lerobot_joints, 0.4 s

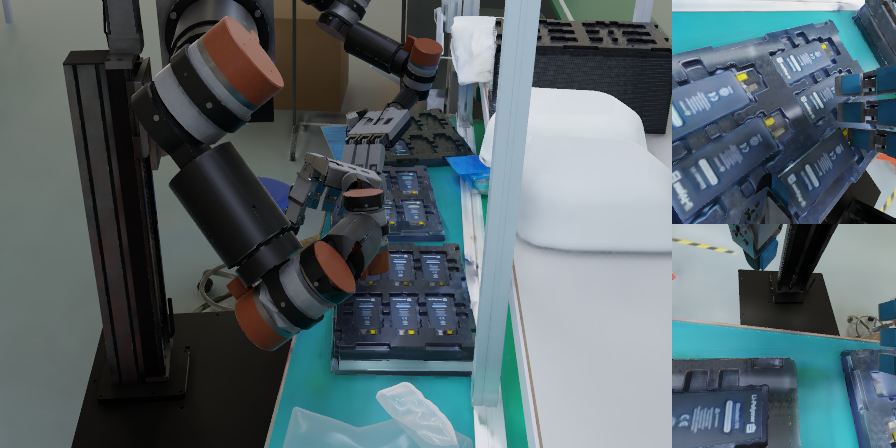R joints 129 -62 6 95 -56 19 -69, 214 -133 93, -37 -16 -91, -53 -77 35, 137, tips -101 -34 149, -160 -195 131, -132 -216 127, -102 -232 126. L joints -142 -83 -22 44 43 84 119, 358 139 40, 17 -8 -98, -3 -100 8, 81, tips -102 49 144, -127 159 144, -89 159 142, -58 168 137. Torso joints 510. Base. Camera 139 -1597 872, 8 88 -47, 100 -9 0
{"right_j1.pos": 128.6, "right_j2.pos": -61.7, "right_j3.pos": 5.8, "right_j4.pos": 95.4, "right_j5.pos": -55.8, "right_j6.pos": 19.1, "right_j7.pos": -68.7, "right_grip.pos": 96, "right_thumb_x.pos": -101.0, "right_thumb_y.pos": -34.4, "right_thumb_z.pos": 149.4, "right_index_x.pos": -160.0, "right_index_y.pos": -195.5, "right_index_z.pos": 130.5, "right_middle_x.pos": -132.3, "right_middle_y.pos": -215.6, "right_middle_z.pos": 127.2, "right_ring_x.pos": -102.1, "right_ring_y.pos": -232.2, "right_ring_z.pos": 125.9, "left_j1.pos": -141.7, "left_j2.pos": -83.5, "left_j3.pos": -21.7, "left_j4.pos": 43.7, "left_j5.pos": 43.4, "left_j6.pos": 83.5, "left_j7.pos": 119.2, "left_grip.pos": 56, "left_thumb_x.pos": -101.8, "left_thumb_y.pos": 48.5, "left_thumb_z.pos": 143.7, "left_index_x.pos": -127.1, "left_index_y.pos": 159.2, "left_index_z.pos": 143.8, "left_middle_x.pos": -89.0, "left_middle_y.pos": 159.1, "left_middle_z.pos": 142.0, "left_ring_x.pos": -57.7, "left_ring_y.pos": 168.2, "left_ring_z.pos": 137.4, "t1.pos": 510.0, "forward.pos": 0.0, "left.pos": 0.0, "turn_left.pos": 0.0}

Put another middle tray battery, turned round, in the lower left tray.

{"right_j1.pos": 128.6, "right_j2.pos": -61.7, "right_j3.pos": 5.8, "right_j4.pos": 95.4, "right_j5.pos": -55.8, "right_j6.pos": 19.1, "right_j7.pos": -68.7, "right_grip.pos": 98, "right_thumb_x.pos": -101.7, "right_thumb_y.pos": -35.0, "right_thumb_z.pos": 149.3, "right_index_x.pos": -159.7, "right_index_y.pos": -195.1, "right_index_z.pos": 130.8, "right_middle_x.pos": -132.1, "right_middle_y.pos": -215.3, "right_middle_z.pos": 127.4, "right_ring_x.pos": -102.0, "right_ring_y.pos": -231.9, "right_ring_z.pos": 126.1, "left_j1.pos": -143.1, "left_j2.pos": -81.4, "left_j3.pos": -20.1, "left_j4.pos": 49.0, "left_j5.pos": 41.4, "left_j6.pos": 81.0, "left_j7.pos": 116.4, "left_grip.pos": 55, "left_thumb_x.pos": -102.3, "left_thumb_y.pos": 48.6, "left_thumb_z.pos": 143.7, "left_index_x.pos": -127.3, "left_index_y.pos": 159.5, "left_index_z.pos": 143.7, "left_middle_x.pos": -89.0, "left_middle_y.pos": 159.1, "left_middle_z.pos": 142.0, "left_ring_x.pos": -57.7, "left_ring_y.pos": 168.1, "left_ring_z.pos": 137.4, "t1.pos": 510.0, "forward.pos": 0.0, "left.pos": 0.0, "turn_left.pos": 0.0}
